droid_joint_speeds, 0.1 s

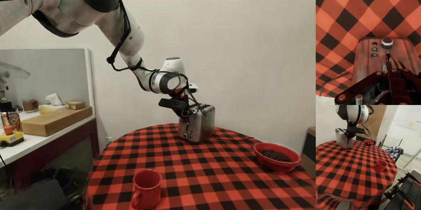R joints 31 50 -24 -89 27 155 -6, 769 144 133, 33 1 -94, -4 100 0, 0. Camera 110 -308 424, 69 68 -25, 71 -71 0

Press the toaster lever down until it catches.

[-0.03, 0.13, 0.03, 0.06, 0.07, 0.06, -0.04, 1.00]
